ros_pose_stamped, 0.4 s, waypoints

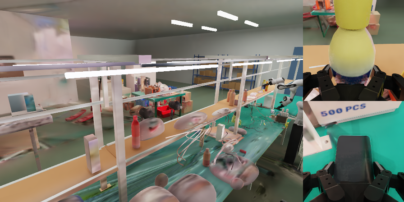R 457 -386 16, 60 -22 -77, -35 -94 0, 72. L 644 247 576, 87 -5 -50, -6 -100 0, 65. Camera -288 3945 1160, 73 -63 -27, -66 -75 0
right_pose: {position: {x: 0.4567, y: -0.3861, z: 0.0157}, orientation: {x: 0.925, y: -0.167, z: 0.337, w: 0.060}}
right_gripper: {position: 0.0723}
left_pose: {position: {x: 0.6435, y: 0.2475, z: 0.5756}, orientation: {x: 0.864, y: -0.025, z: 0.502, w: 0.015}}
left_gripper: {position: 0.0645}

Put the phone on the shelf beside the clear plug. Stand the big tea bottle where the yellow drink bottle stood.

right_pose: {position: {x: 0.4340, y: -0.3851, z: 0.0604}, orientation: {x: 0.925, y: -0.166, z: 0.336, w: 0.059}}
right_gripper: {position: 0.0323}
left_pose: {position: {x: 0.6427, y: 0.2481, z: 0.6521}, orientation: {x: 0.864, y: -0.025, z: 0.502, w: 0.016}}
left_gripper: {position: 0.0251}
